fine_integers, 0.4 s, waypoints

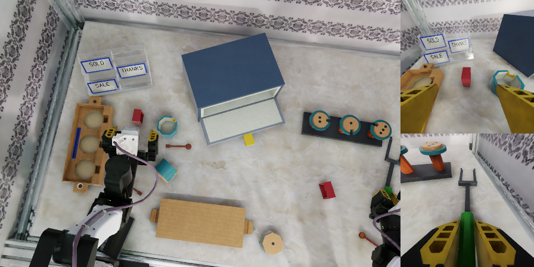R 306 -446 15, 81 -20 -55, -24 -97 0, 20. L 384 299 78, 93 7 -37, 5 -100 -7, 93. Camera 188 83 946, 24 3 -97, 13 -99 0
30598,-44582,1544,26528,-3276,14282,1990,38429,29877,7837,-25337,-97,-17109,9300

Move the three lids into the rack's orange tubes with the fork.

30610,-44589,1468,26528,-3276,14282,4482,38427,29851,7838,-25327,-81,-17122,9300
